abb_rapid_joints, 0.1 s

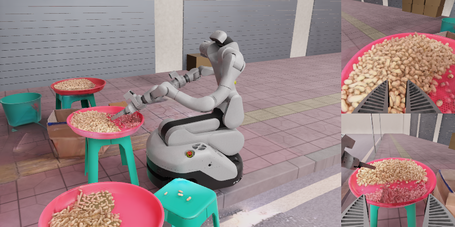R joints -143 3 8 -167 4 -24 8, 359 -247 622, 93 3 -35, 4 -100 1, 119. L joints 41 13 35 -98 -36 56 13, 690 -80 544, 71 -44 -54, -53 -85 0, 35. Camera 956 1752 1231, -32 -88 -34, -94 34 0
T_ROB_R: MoveAbsJ [-143.2,3.4,8.0,-166.6,3.7,-24.0,7.6], vmax, fine, tool0;
T_ROB_R: g_MoveTo 119.1;
T_ROB_L: MoveAbsJ [41.0,13.1,35.1,-98.2,-35.9,56.1,12.6], vmax, fine, tool0;
T_ROB_L: g_MoveTo 34.8;

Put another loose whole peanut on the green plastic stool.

T_ROB_L: MoveAbsJ [40.7,13.0,35.2,-97.7,-35.9,55.7,12.6], vmax, fine, tool0;
T_ROB_L: g_MoveTo 35.9;
